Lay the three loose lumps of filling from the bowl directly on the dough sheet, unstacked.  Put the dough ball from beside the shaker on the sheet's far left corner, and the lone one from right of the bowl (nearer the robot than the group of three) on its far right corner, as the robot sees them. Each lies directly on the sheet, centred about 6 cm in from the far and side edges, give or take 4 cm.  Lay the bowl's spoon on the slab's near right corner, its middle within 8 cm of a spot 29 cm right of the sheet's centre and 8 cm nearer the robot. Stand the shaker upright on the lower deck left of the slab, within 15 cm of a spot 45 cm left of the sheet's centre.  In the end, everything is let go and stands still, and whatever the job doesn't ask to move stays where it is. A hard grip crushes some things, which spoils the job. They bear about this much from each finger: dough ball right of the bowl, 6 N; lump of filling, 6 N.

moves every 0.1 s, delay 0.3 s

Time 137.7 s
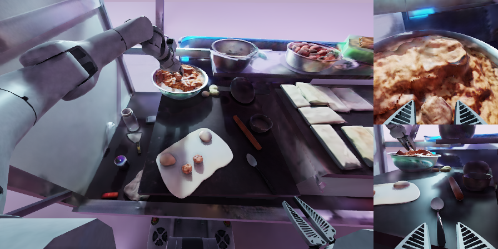C551 R588632276468521592595501532035e574553162 L486612444519575564596500471050e431529319 E500550

L502505501
L501505501
L501504501
L501504501
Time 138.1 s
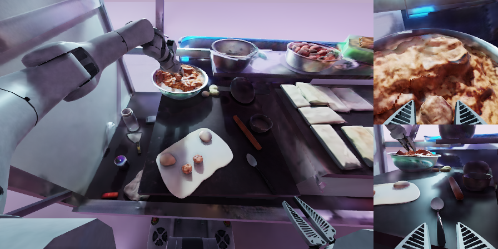C551 R588632276468521592595501532035e574553162 L486614444519575564596500471050e431529319 E500550

L501504501
L501504501
L501504501
L501504501
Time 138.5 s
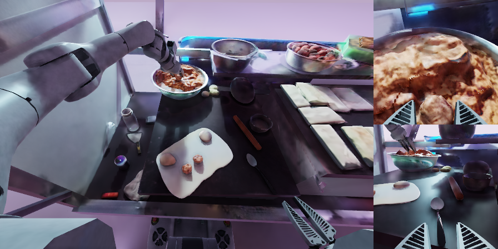C551 R588632276468521592595501532035e574553162 L486615445519575564596500471050e432529319 E500550

L501504501
L501504501
L501504500
L501504500
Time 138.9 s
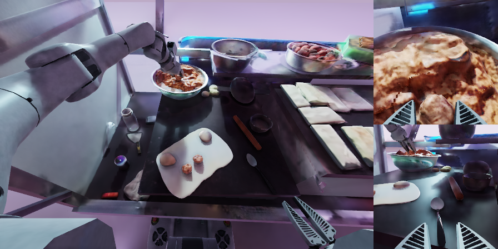C551 R588632276468521592595501532035e574553162 L486616445519575564596500471050e432530319 E500550

L501504500
L501503501500500501493
L501502501500500500493
hold
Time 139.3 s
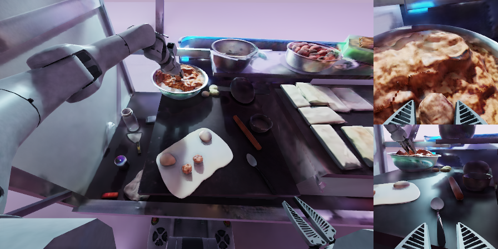C551 R588632276468521592595501532035e574553162 L487617445519575564596500471050e433530319 E500550

hold
L500500501500501501493
L500500501500501501493
hold
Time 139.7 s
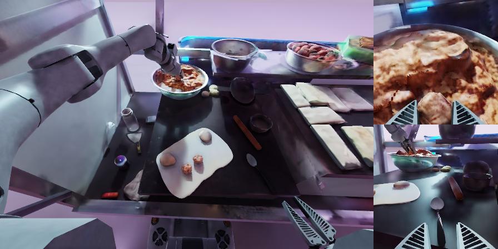C551 R588632276468521592595501532035e574553162 L487617445519575564596500471042e433530319 E500550

hold
hold
hold
hold
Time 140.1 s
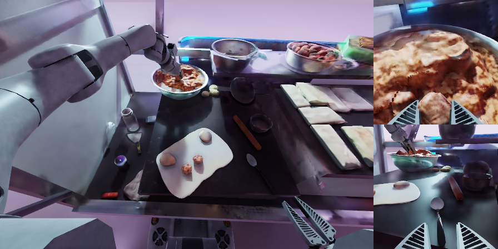C551 R588632276468521592595501532035e574553162 L487617445519575564596501471037e433530319 E500550

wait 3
L500499500
L500496500
L500490500
L500485500
L500482501
L500484501
L499486498
L498486494
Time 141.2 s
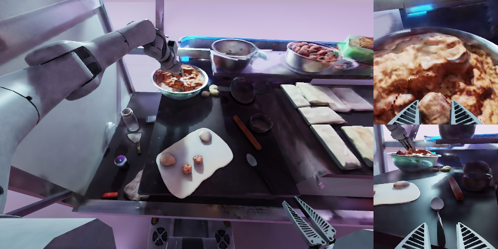C551 R588632276468521592595501532035e574553162 L487613444518575564596502470037e432528319 E500550

L497486492
L497488492
L497489492
L497491493
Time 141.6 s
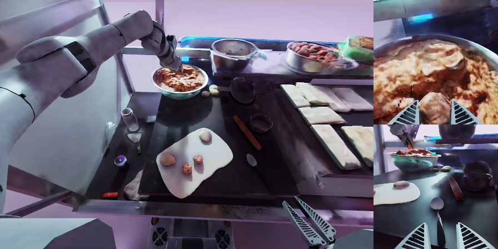C551 R588632276468521592595501532035e574553162 L486607443519575564596502470037e429527319 E500550

L498496496
hold
hold
hold
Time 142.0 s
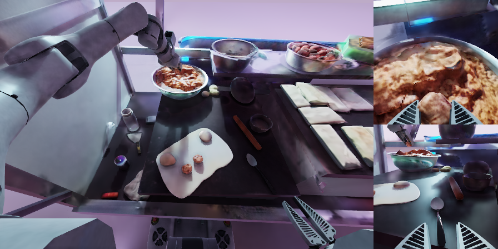C551 R588632276468521592595501532035e574553162 L485603440518575564596502470037e426527317 E500550

hold
hold
hold
L503499500e499501500
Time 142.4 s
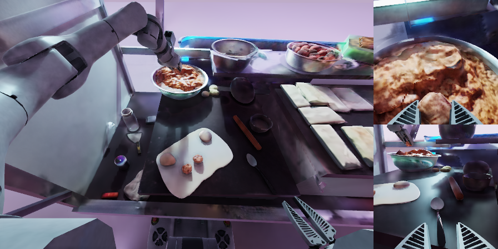C551 R588632276468521592595501532035e574553162 L485603440519575564596501471037e425527317 E500550

L512497496502504501500e498500500
L525495490503509503500e496497499
L535494483504513504500e496495499
L545494475505516505500e495493499
L551500463504519506500e494492499
L555506450503521506500e493491498
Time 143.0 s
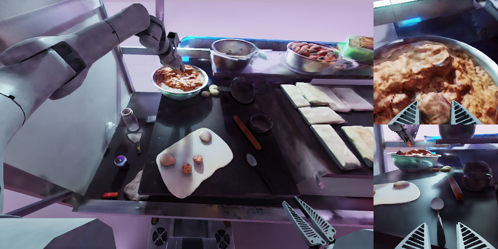C551 R588632276468521592595501532035e574553162 L493603435523574564592506461037e424526317 E500550

L554514436501523506500e492490497
L550523421499524506500e491491496
L543528410497524505500e490491496
L536533400494524504500e489492495
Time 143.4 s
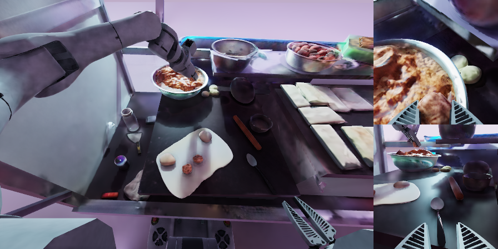C551 R588632276468521592595501532035e574553162 L514607414534575557576515436037e421523316 E500550

L526533395493523504500e490492495
L517530394492521503500e490493495
L510525398491518502500e490494495
L505520407491515501500e492495496
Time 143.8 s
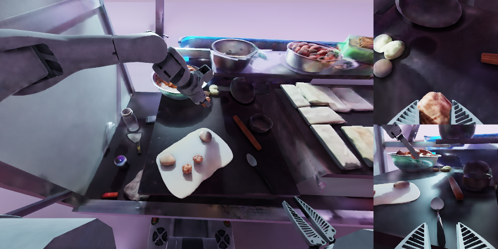C551 R588632276468521592595501532035e574553162 L527622373544582538549514414037e417520314 E500550

L501514421493512501500e493496496
L500508441494509500500e494497497
L500504465496505500500e496498498
L500501487e498499499
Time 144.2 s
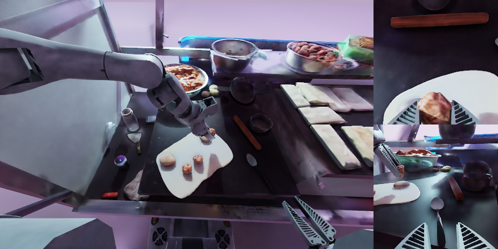C551 R588632276468521592595501532035e574553162 L528631335547587517528504404037e414519312 E500550

L500500498
hold
hold
hold
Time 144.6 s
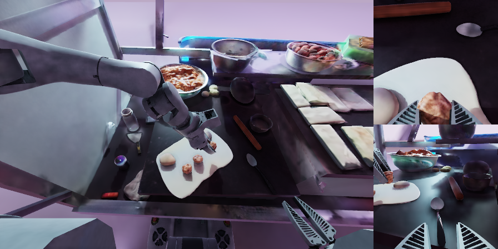C551 R588632276468521592595501532035e574553162 L528632326548587512524501403037e413519312 E500550

L501507501
L501513501
L502516501
L502516500
L502513500
L502509500
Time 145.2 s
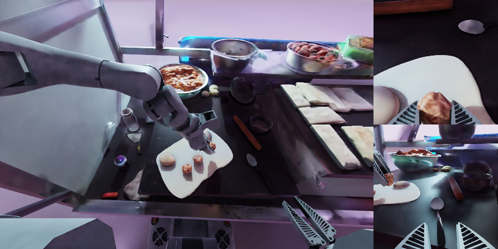C551 R588632276468521592595501532035e574553162 L527635326547587513524501403037e414520312 E500550

L502507500
L501505500500500499529
L501503500500500499529
L501501501500500500518
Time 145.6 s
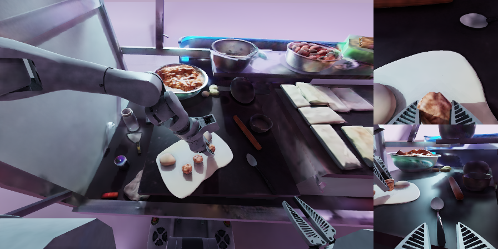C551 R588632276468521592595501532035e574553162 L527639326547587513524501403037e414523313 E500550

hold
hold
hold
hold
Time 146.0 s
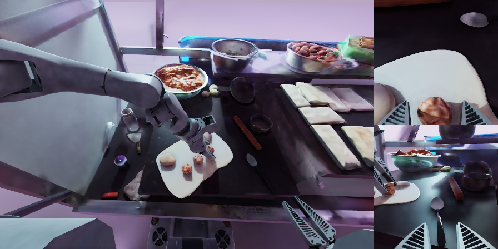C551 R588632276468521592595501532035e574553162 L528640326548587512524501403065e414523313 E500550

L498495500
L496489499
L495485500
L495484501
L494485501
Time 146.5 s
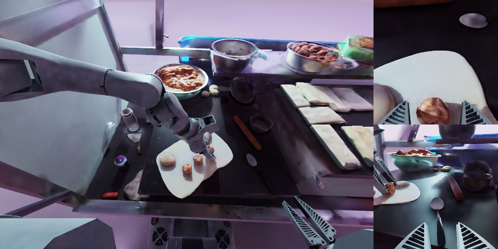C551 R588632276468521592595501532035e574553162 L527638326548587512524500403065e414522312 E500550

L496491501
L496490501
L496487499
L495484500
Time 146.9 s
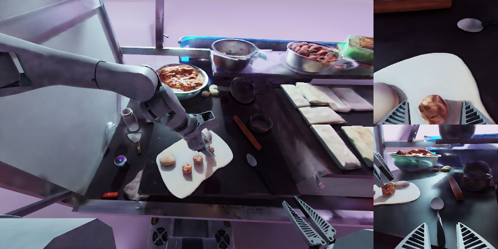C551 R588632276468521592595501532035e574553162 L526634326548587512524501403065e412519311 E500550

L495485499
L495485499
L496490500
L498496501
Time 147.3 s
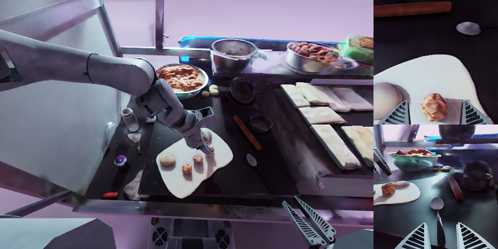C551 R588632276468521592595501532035e574553162 L524628325548587512524501403065e410516309 E500550

hold
hold
hold
L499499501e498498499
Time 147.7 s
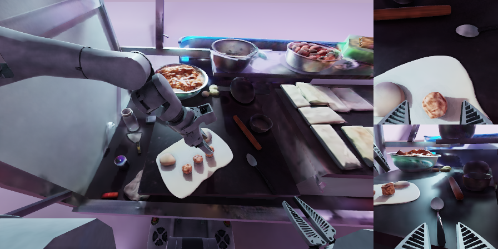C551 R588632276468521592595501532035e574553162 L523626325548587513524501403065e408513308 E500550

L496498503500502500500e499491498
L492496507500503500500e499481497
L489492515501504500500e500471494
L484487520503504500500e500464491
L478482523503505500500e499458486
L473477523503506500500e498456481
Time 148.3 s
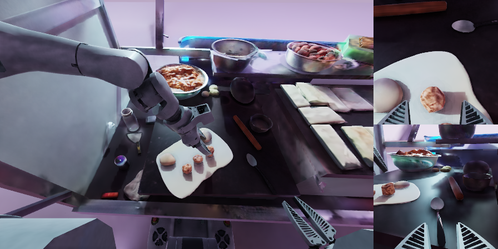C551 R588632276468521592595501532035e574553162 L520626325547588509519499402065e408507306 E500550

L467473524503507501500e497455477
L462471521503507502500e496457473
L459469518503507502500e496460470
L458469513503507502500e495465469
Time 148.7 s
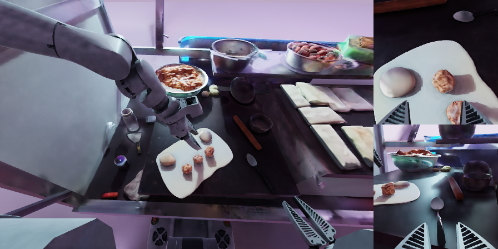C551 R588632276468521592595501532035e574553162 L508621330546589504510500401065e407492300 E500550

L460470509502506502500e495470470
L466474506501505502500e495477473
L474480504501503501500e496484479
L484487503e497490486
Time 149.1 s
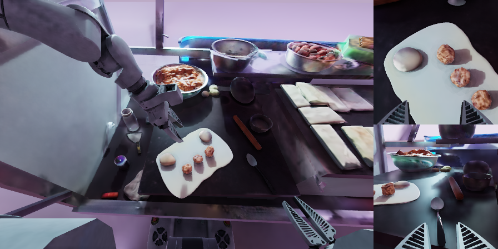C551 R588632276468522592595501532035e574553162 L490612332543590500501500400065e406479290 E500550

L494493504e499495493
L499497504
L500500502
hold
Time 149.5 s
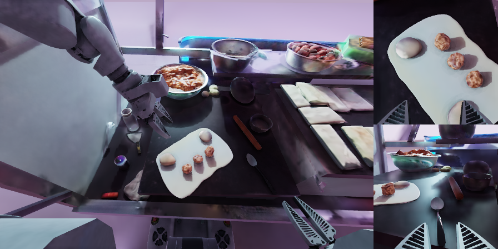C551 R588632276468522592595501532035e574553162 L483606333542591500498500400065e404474284 E500550

hold
hold
hold
hold
hold
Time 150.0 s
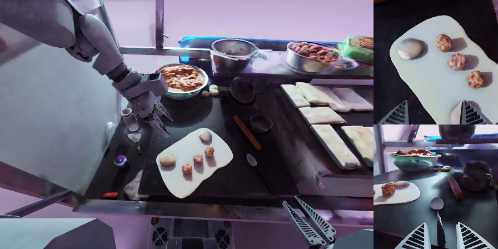C551 R588632276468522592595501532035e574553162 L483606333542591500498501400065e404474284 E500550

hold
hold
hold
hold
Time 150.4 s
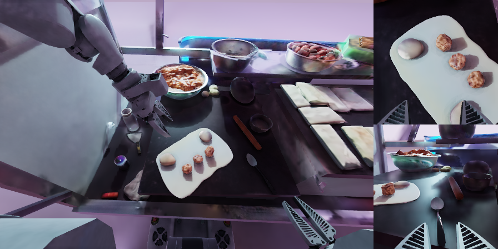C551 R588632276468522592595501532035e574553162 L483606333542591500498501400065e404474284 E500550

hold
hold
hold
hold
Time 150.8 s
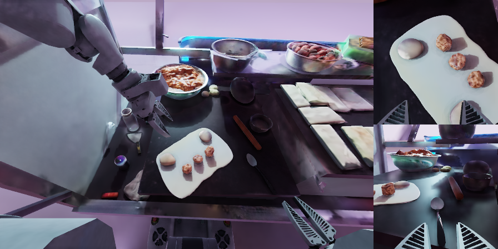C551 R588632276468522592595501532035e574553162 L483606333542591500498501400065e404474284 E500550

hold
hold
hold
hold
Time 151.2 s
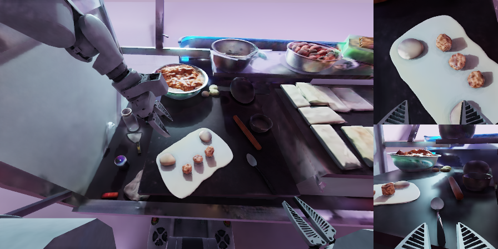C551 R588632276468522592595501532035e574553162 L483606333542591500498501400065e404474284 E500550

done
